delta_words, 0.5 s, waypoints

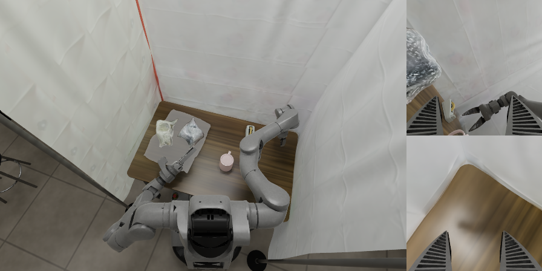R 478 1301 680, 18 98 7, 30 1 -95, 90. L -59 1222 568, 72 -23 66, 13 -88 -45, 119. Camera 1375, 0 88 48, 100 0 0

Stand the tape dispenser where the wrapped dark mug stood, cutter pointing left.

R left 33 up 14 away 8 tipaway 1 cw 21 tipleft 12 close 1 L right 0 tipaway 0 open 1
